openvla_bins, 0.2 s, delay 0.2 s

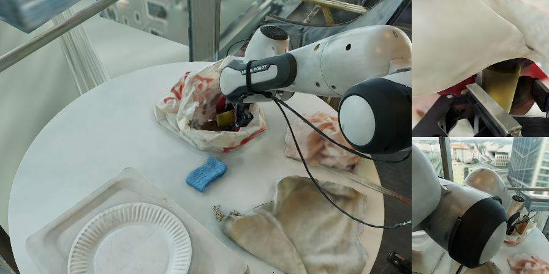R 77 -57 1144, -24 56 80, 33 82 -48, 57. Camera 813, 0 -70 -72

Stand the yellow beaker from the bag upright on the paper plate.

128 128 128 128 128 128 174
